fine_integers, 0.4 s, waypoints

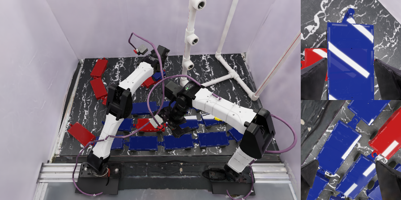R 160 -28 167, -33 40 -85, 78 63 -1, 91. L 565 80 129, 72 35 -60, 61 -73 31, 74. Camera -175 15 939, 53 6 -84, 4 -100 -5
15989,-2824,16689,-11387,-23688,-3040,9116,56480,8007,12856,-25387,-11413,-13984,7360

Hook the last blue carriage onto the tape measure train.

16001,-2815,16692,-11388,-23691,-3049,9164,54508,10495,16286,-25129,-11698,-14434,5832
